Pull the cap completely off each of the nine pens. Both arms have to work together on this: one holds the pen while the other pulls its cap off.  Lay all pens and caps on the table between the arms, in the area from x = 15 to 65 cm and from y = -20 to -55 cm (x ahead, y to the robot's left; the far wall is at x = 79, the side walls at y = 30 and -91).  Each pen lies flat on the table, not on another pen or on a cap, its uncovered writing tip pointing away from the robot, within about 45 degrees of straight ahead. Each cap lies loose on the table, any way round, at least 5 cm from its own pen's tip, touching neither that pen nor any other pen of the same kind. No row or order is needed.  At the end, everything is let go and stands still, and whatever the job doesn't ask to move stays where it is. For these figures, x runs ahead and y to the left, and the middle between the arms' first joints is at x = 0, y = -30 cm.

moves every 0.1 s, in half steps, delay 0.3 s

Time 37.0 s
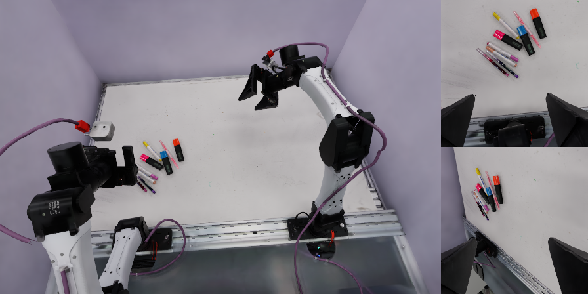C560 R527668385425563520566574512089 L433650314499569573600497503089

R496488499 L504484501506502500500
R498488501 L504484501506502500500
R498488501 L502484501506502500500
R498490501 L502486501
R498494499 L502486501
R498496499 L502486501
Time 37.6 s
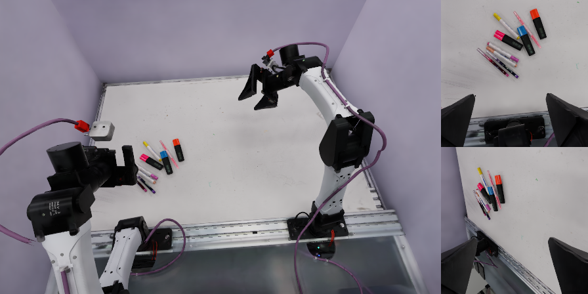C560 R527667385424563520565575512089 L432650314499569573600497504089

R499496498 L502486501
R499496498 L502486501
R482512495499498502460 L511508518500500500460
R464528491499498502460 L518528536493496498460
R449542489501500502469 L523546554487490497466
R437556484500498500495 L516562566482480497491
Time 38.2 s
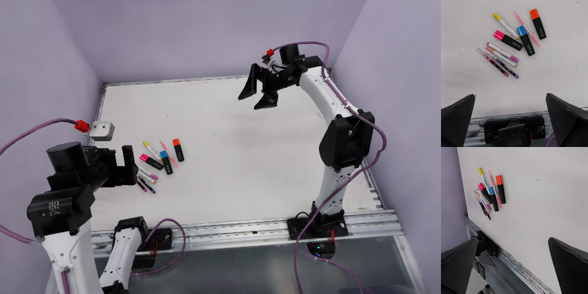C560 R527667385424562520565575512083 L433650314499569573600497503083

R434552487 L510564574482472497495
R439546496508502500500 L513560575486472496500
R443548504510506499500 L517554574491474496500
R444554501508506498500 L522552573493476496500
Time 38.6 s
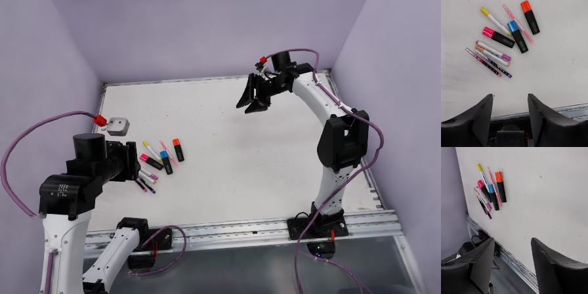C560 R520673382423562516564576510047 L438657320503575566600497500043

R460536505508506498500 L524554570493478496500
R476522511508504500500 L524554570491478496500
R492516515508506498500 L524556570491480496500
R499520513505506496500 L527558567491480496500
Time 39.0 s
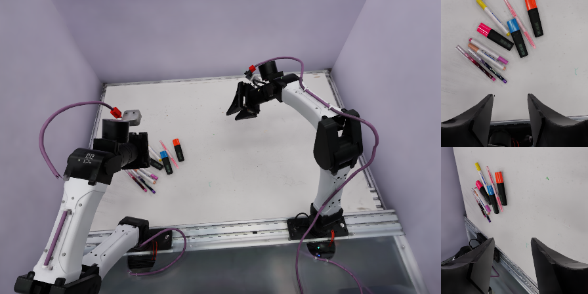C560 R512680379423562516564576511047 L441666330498582557600496509043

R500522508503504495500 L529558565491480498500
R502522506 L529560565489480499500
R501520504 L526560563489480499500
R501520504 L527556565491480498500
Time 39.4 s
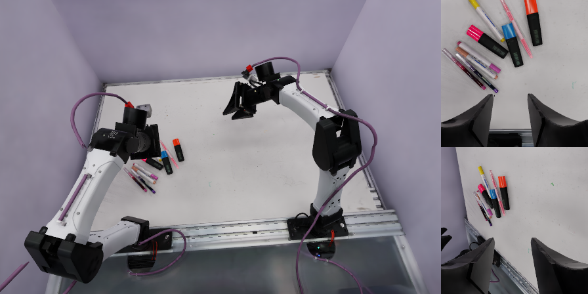C560 R510679380422561518563577512047 L445676340495588548598496517043

R501520504 L529546567494482500500
R501520504 L531540572496482499500
R501520504 L531542572496482499500
R501520504 L529546567496482499500
